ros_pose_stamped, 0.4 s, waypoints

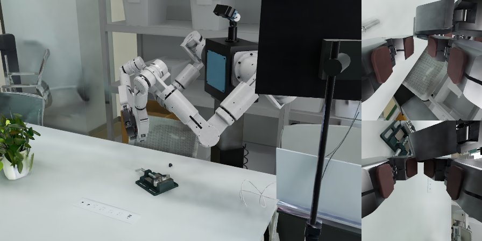R 530 48 175, 12 85 -52, 43 42 79, 18. L 496 41 182, -13 -67 -74, -1 -74 67, 36. Camera 903 1738 885, -32 -88 -34, -94 34 0
right_pose: {position: {x: 0.5302, y: 0.0479, z: 0.1749}, orientation: {x: -0.223, y: -0.842, z: -0.488, w: 0.060}}
right_gripper: {position: 0.0177}
left_pose: {position: {x: 0.4961, y: 0.0414, z: 0.1820}, orientation: {x: 0.931, y: -0.027, z: -0.057, w: 0.359}}
left_gripper: {position: 0.0359}

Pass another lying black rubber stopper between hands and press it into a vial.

right_pose: {position: {x: 0.5305, y: 0.0476, z: 0.1755}, orientation: {x: -0.226, y: -0.845, z: -0.480, w: 0.061}}
right_gripper: {position: 0.0171}
left_pose: {position: {x: 0.4962, y: 0.0394, z: 0.1830}, orientation: {x: 0.930, y: -0.030, z: -0.055, w: 0.361}}
left_gripper: {position: 0.0357}
